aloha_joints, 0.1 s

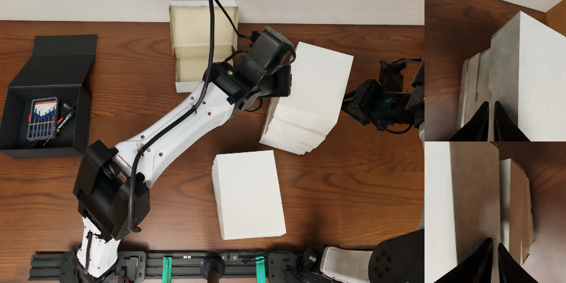R joints -22 90 79 -56 -31 12, 365 -305 217, 48 35 -80, -30 -80 -53, 3. L joints -43 120 109 -32 8 -40, 420 -160 215, 45 -58 -68, -27 -81 52, 3. Camera 66 13 790, 33 -3 -94, 1 -100 3
[-0.751, 2.103, 1.899, -0.553, 0.133, -0.694, 0.04, -0.389, 1.574, 1.385, -0.986, -0.545, 0.214, 0.04]

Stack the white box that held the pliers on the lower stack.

[-0.753, 2.081, 1.852, -0.513, 0.136, -0.698, 0.03, -0.388, 1.569, 1.336, -0.941, -0.547, 0.213, 0.04]
